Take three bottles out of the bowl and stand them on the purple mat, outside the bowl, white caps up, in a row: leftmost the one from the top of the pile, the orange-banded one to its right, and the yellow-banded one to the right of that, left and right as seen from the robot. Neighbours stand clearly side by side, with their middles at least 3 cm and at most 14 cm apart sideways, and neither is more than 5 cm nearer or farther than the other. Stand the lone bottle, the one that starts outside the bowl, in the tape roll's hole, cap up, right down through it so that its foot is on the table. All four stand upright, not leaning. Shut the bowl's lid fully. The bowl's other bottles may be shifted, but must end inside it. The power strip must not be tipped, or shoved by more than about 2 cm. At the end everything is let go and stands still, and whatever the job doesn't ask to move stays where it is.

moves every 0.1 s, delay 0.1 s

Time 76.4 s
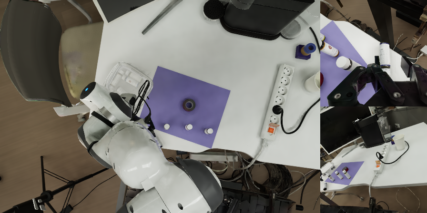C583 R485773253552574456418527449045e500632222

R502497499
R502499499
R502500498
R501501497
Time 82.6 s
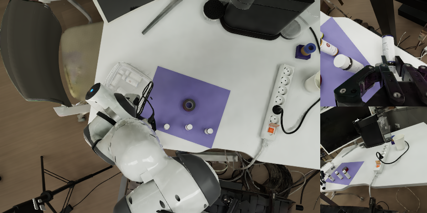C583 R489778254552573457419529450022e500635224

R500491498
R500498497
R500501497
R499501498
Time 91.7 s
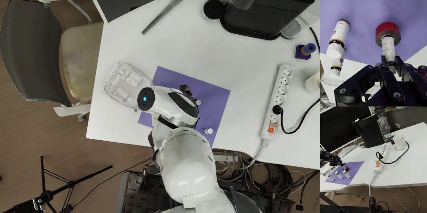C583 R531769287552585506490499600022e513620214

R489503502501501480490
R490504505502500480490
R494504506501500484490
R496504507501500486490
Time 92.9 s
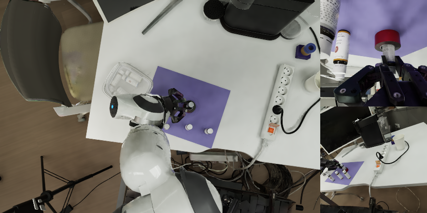C583 R525772286575565508490500599022e498630218

R499501504
R499501504
R499501503
hold
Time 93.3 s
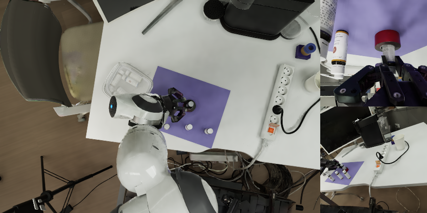C583 R525772286576564508490499600022e496631218

hold
hold
hold
hold
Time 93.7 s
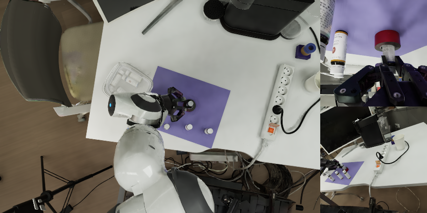C583 R525772287577563507491500600022e495632218

hold
hold
R500500499500500500529
R500500499500500501529
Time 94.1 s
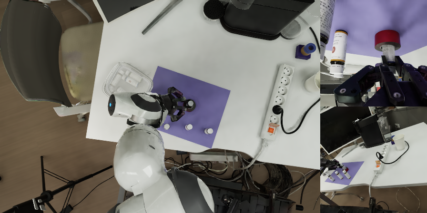C583 R525772287577563507491500600022e495632218

R500500499500500501529
R500499499500500501519
R495480499501500501510
R491462499
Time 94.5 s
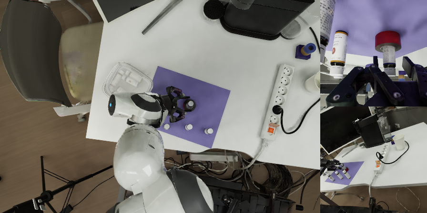C583 R525773287577563507490501600051e495632218

R491445498
R493431495
R496426492
R499426487
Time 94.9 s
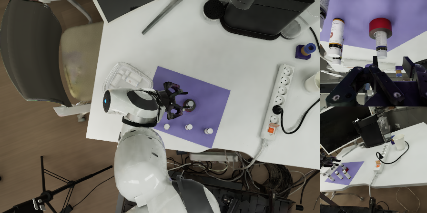C583 R522761290577564508490499600051e498626214

R501446485
R503466484
R504483484
R505491485
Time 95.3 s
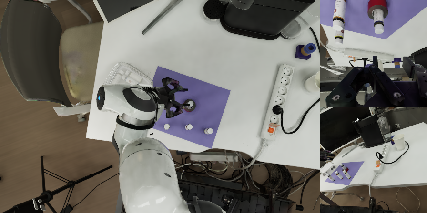C583 R521747290576565508490499599051e503619207

R504493487
R502493491
R501493495
R500494498
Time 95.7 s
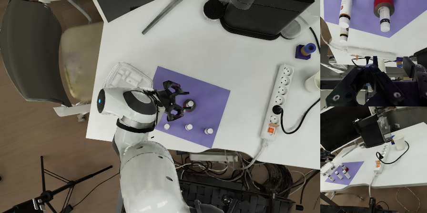C583 R522746287577564507490500600051e504618205

R501496500
hold
hold
R501502501
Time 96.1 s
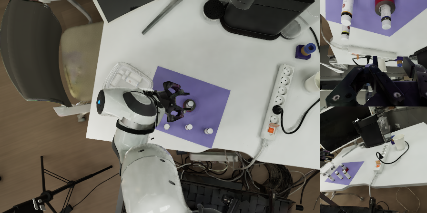C583 R522745286577564507491500600051e505617204

R500502501
R500502502
R500501502
R500501502
R500501502
R500501502
R500501502
R500501502
R499501502
R499501502
R499501502
R499501502
R499501502
R499501502
R499501502
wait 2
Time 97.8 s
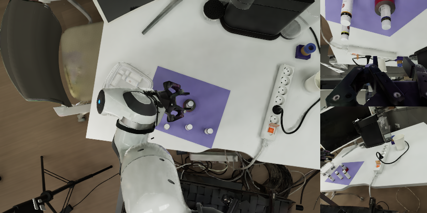C583 R522745286577564507491500600051e505617204

done
